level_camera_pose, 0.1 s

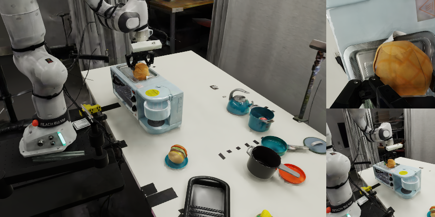R -112 572 1177, 0 100 0, -93 0 -37, 66. Camera 805, 0 56 83, 100 0 0
R472643544500600500407500463066

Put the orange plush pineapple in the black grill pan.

R472643544500600500407500463026
